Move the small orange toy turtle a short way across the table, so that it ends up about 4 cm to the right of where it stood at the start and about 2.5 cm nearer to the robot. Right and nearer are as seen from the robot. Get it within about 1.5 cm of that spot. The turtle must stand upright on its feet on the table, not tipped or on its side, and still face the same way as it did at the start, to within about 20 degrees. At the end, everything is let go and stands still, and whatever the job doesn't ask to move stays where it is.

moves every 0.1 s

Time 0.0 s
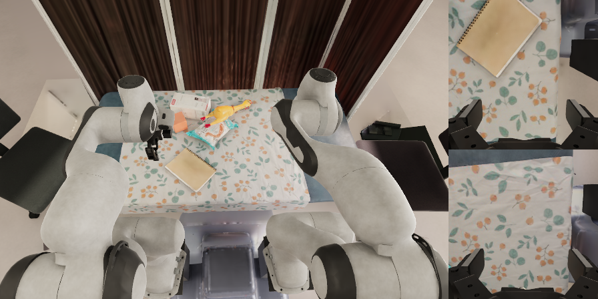C558 R562696382498600505498505400085e565616260 L439700374500600499500499400085e439616257

L493506512500504500483
L487511524500508500483
L480517535500512500486
L482516529498510501500
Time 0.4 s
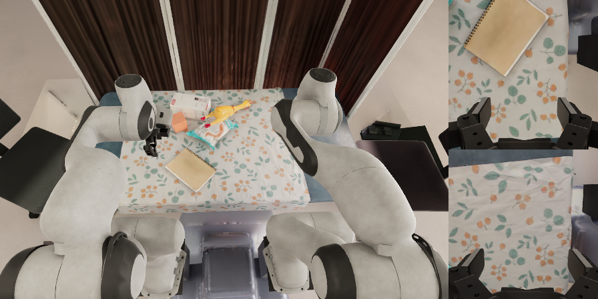C558 R562696382498600505498505400085e565616260 L436701379501600501494501400068e439614261

L481519532497511501500
L480520536498512501500
L477521541498514501500
L482517531498511501500
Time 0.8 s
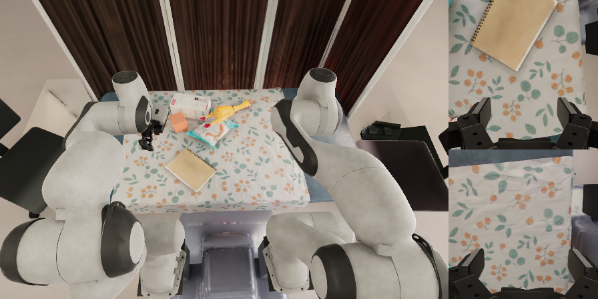C558 R562696382498600505498505400085e565616260 L431706388501600501484501401068e438610272

L481518533498512501500
L481520535498513502500
L478522540498515502500
L483518531498511502500
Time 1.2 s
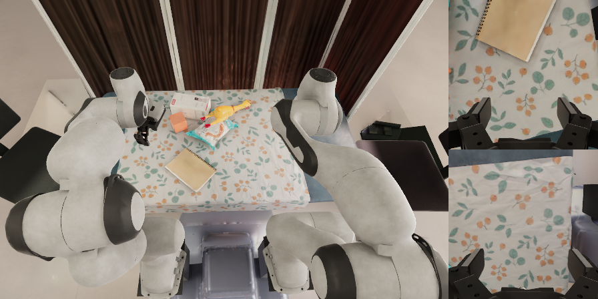C558 R562696382498600505498505400085e565616260 L425711397501600501473501404068e436608283

L483521533498512501500
L482522535498513501500
L480524540499515501500
L485520532498511501500
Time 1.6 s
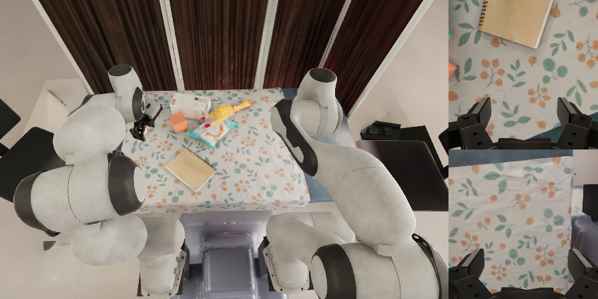C558 R562696382498600505498505400085e565616260 L420715405500600501462501407068e435607295

L485522533498511501500
L485524535499512500500
L482526540499514500500
L487522531499511500500
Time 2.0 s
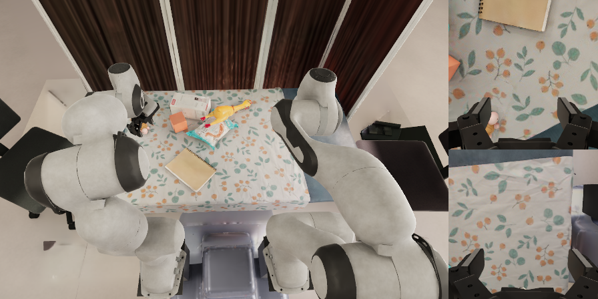C558 R562696382498600505498505400085e565616260 L414721414499600501453500412068e435609306

L486524533498511500500
L486526535499512499500
L483528540499514499500
L486523532499511499500
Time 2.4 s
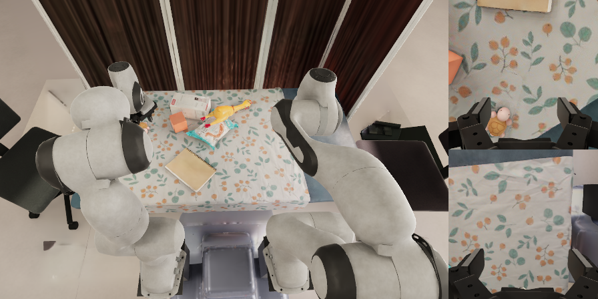C558 R562696382498600505498505400085e565616260 L410726422499600500443500418068e434611317

L484526533499511500500
L482528534499512499500
L479531538499513499500
L483525530499510499500
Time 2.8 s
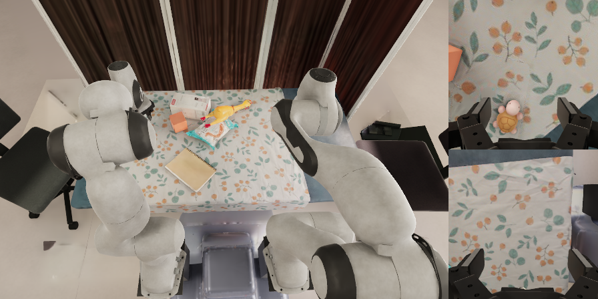C558 R562696382498600505498505400085e565616260 L405733430499600500434500425068e433615328

L483528532499511500500
L484530534500512499500
L483533538500514499500
L487528530500510499500
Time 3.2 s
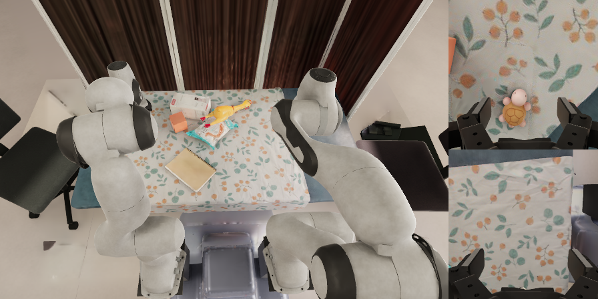C558 R562696382498600505498505400085e565616260 L401739438499600500426499432068e432621337

L486531531499510499500
L486532533500512499500
L485534535500513499500
L487529530500510498500
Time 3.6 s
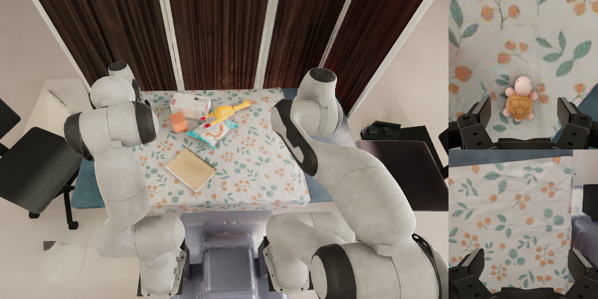C558 R562696382498600505498505400085e565616260 L396746445498600500420499440068e430627345

L488528527500509498500
L490526524500508498500
L492523522500508499500
L493521519500507499500
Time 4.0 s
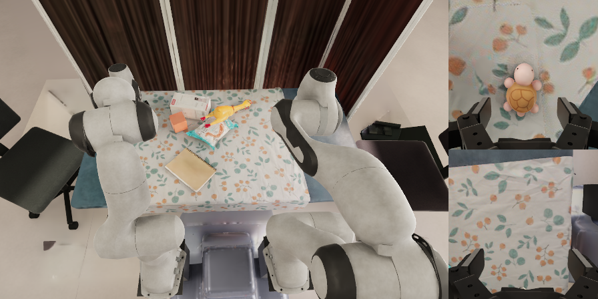C558 R562696382498600505498505400085e565616260 L393752450499600500416499446068e427633351

L495519517500506498500
L495517514500505498500
L496515513500505498500
L496514511500505498500
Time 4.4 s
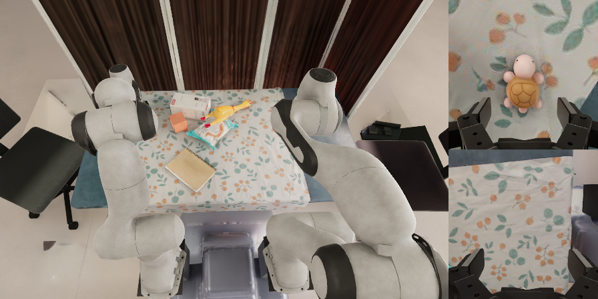C558 R562696382498600505498505400085e565616260 L392755453499600500414499450068e426636354

L497514511500504498500
L497514510500504498500
L498512509500503498500
L499509507500503498500
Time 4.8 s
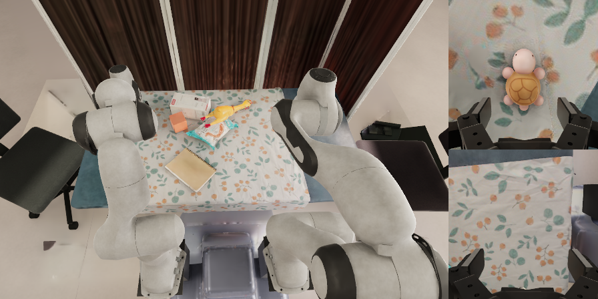C558 R562696382498600505498505400085e565616260 L391757455499600500412499452068e425638356

L500508505
L500506504
L500506503
L500506503
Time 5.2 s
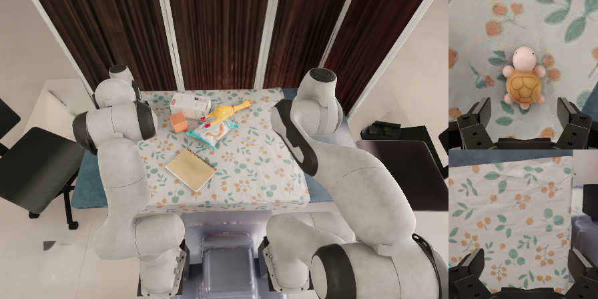C558 R562696382498600505498505400085e565616260 L391758456499600500412499453068e425639356

L500506503
L500505502
L500503501
hold
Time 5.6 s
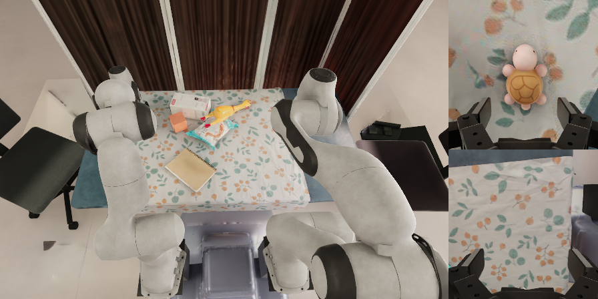C558 R562696382498600505498505400085e565616260 L390759457500600501411500454068e424640357

hold
L501498499
L501498498
L501499498
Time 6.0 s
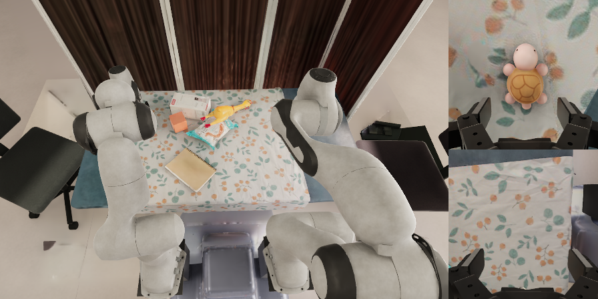C558 R562696382498600505498505400085e565616260 L390759457500600500411501454068e424640357

L501499498
L501499498
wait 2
L501502495500499501500
L502505490
L502512490
L502517492
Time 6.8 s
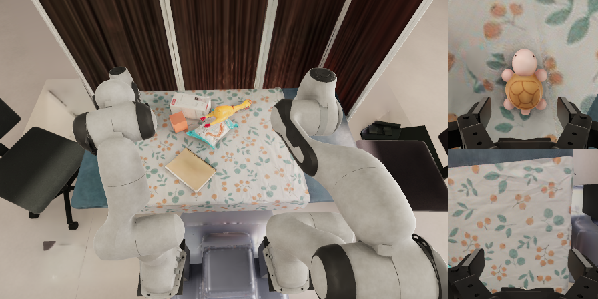C558 R562696382498600505498505400085e565616260 L391761455501600499411500454068e424641357

L501514496
L501515499
L500516501
L500517501
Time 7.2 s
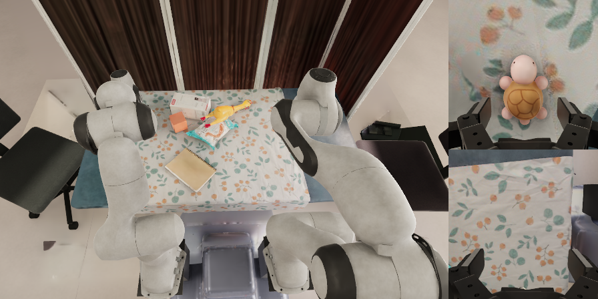C558 R562696382498600505498505400085e565616260 L391764454501600498411500454068e424641358

L500517501
L499516502
L499515502
L499514502
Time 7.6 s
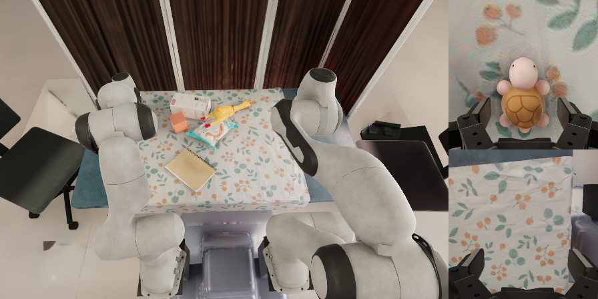C558 R562696382498600505498505400085e565616260 L391768454501600498411500454068e424643359

L499512503
L499509503
L499507503
L499505503
